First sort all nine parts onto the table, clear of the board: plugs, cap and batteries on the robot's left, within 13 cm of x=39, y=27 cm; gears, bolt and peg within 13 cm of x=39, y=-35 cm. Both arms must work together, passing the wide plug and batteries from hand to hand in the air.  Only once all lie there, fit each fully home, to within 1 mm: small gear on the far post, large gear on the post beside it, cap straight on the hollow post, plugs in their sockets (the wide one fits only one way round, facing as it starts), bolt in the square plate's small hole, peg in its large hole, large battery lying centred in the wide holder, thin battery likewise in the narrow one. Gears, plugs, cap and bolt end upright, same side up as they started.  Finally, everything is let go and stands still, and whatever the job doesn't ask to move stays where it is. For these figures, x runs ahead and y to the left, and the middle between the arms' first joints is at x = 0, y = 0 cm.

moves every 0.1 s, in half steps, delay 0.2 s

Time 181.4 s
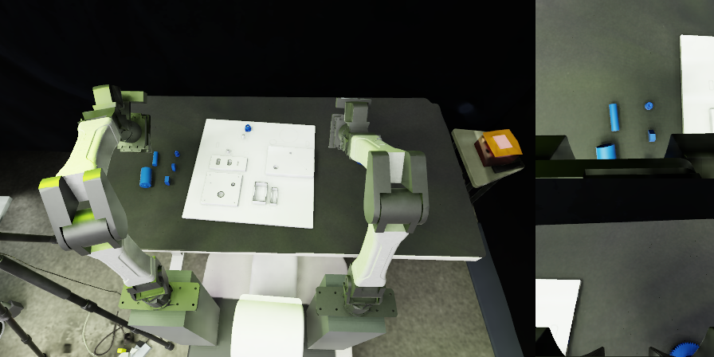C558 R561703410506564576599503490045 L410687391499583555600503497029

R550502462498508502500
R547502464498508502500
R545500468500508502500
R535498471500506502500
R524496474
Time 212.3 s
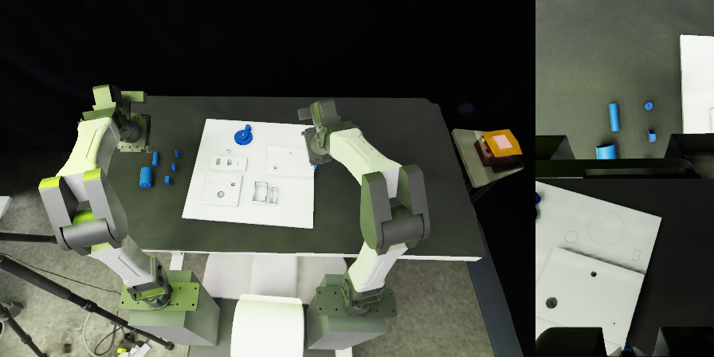C558 R530698386487585551597501524009 L410687391499583555600503497029

R433488490502488502491
R415488490502484502491
R434492492500488504491
R437498490498490502491
R431500490498488502491
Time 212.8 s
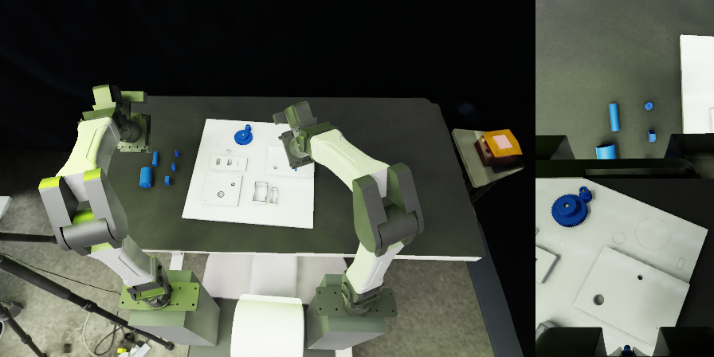C558 R516697384480585549593501536009 L410687391499583555600503497029

R411498488500482502491
R435498488500488502491
R437496490500488502491
R433496490498488502491
R413496488498482502491
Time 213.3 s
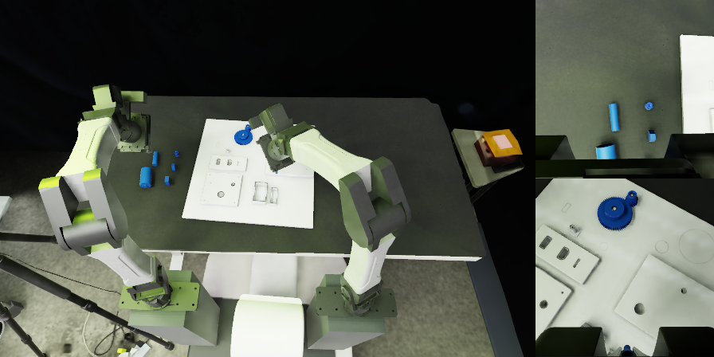C558 R503697382476586546589501545009 L410687391499583555600503497029

R435498488500488502491
R435498488500488502491
R431498490498486502491
R413498488498482502491
R435498488500486504491
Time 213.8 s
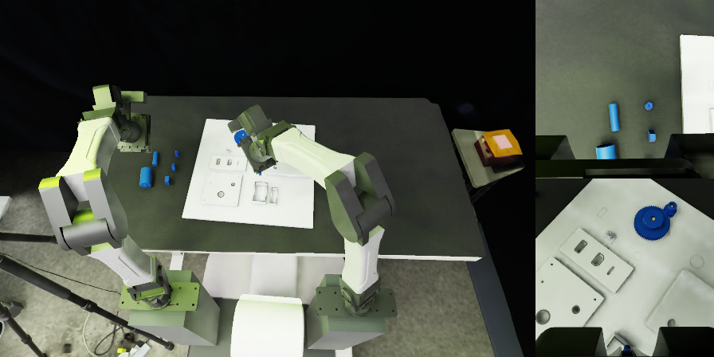C558 R489697381471586542584501555009 L410687391499583555600503497029

R443506487500488504491
R447512489498488502491
R441516491498486502491
R445516487498486502491
R461518488498488504491
